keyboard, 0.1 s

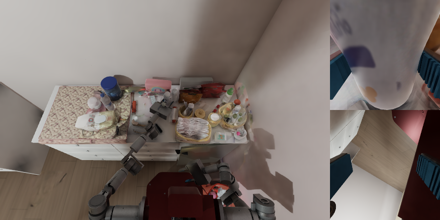R 99 1135 123, -69 72 -8, 50 38 -78, 74. L 3 1075 667, 48 27 84, 87 0 -49, 65. Camera 1128, -2 88 48, 100 2 0

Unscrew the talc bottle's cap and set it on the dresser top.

L> a3 r15 s2 x41
